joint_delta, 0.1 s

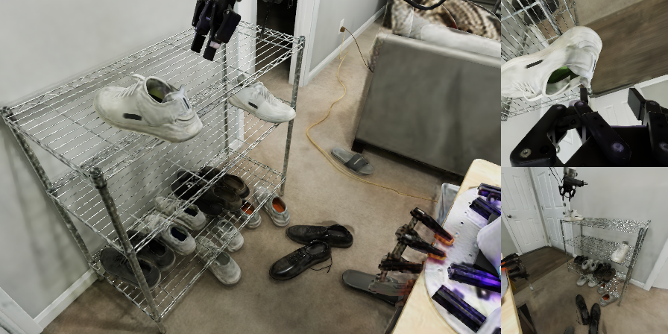R joints 18 23 -15 -86 41 112 -79, 694 196 341, 9 51 -86, -94 32 9, 52. Camera 200 664 647, 44 -58 -69, -78 -62 2

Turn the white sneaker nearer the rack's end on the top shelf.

R469616521673486394425499
